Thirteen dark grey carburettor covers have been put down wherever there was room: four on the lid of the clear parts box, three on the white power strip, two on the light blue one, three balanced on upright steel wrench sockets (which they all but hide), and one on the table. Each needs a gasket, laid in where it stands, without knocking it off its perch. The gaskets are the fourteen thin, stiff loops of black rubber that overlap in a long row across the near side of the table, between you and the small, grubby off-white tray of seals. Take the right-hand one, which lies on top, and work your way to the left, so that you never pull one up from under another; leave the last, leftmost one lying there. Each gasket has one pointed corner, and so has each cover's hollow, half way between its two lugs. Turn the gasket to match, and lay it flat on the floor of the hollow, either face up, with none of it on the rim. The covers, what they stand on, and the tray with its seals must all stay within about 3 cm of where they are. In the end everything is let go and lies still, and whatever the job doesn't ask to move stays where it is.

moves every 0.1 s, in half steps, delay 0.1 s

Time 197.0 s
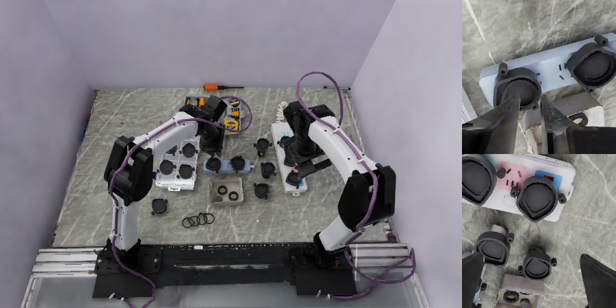C558 R556705364525597507533499406088 L490718384523594525595484474021

L506520472497558526500
L506524476500558525500
L505526482502558526500
L502526488505556525500
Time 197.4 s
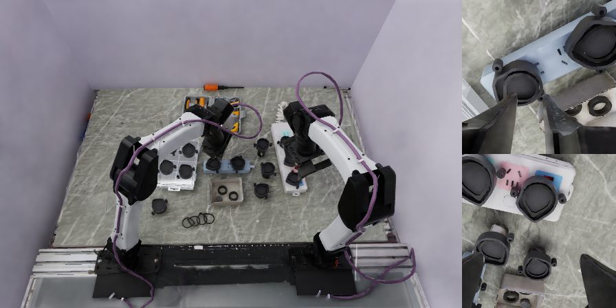C558 R556705364525597507533499406088 L491720381521596520586492449024

L502520492503542520500
L498516495501526514500
L499512497499514511500
L499510497497508510500
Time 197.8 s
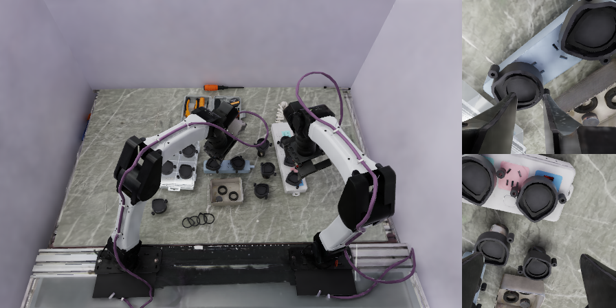C558 R556705364525597507533499406088 L491721381519596520577498436024

L500510496498504508500
L500510496496504507500
L501510494496502507500
L501508494
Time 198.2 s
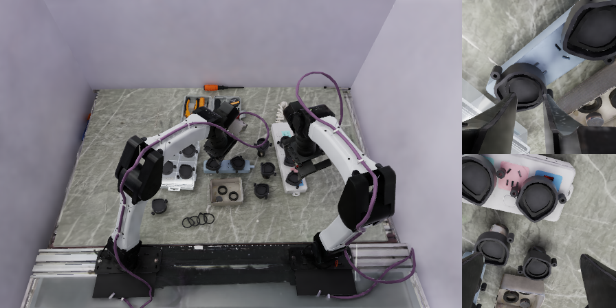C558 R556705364525597507533499406088 L491722381517597518576499435024

L502502496
hold
hold
hold
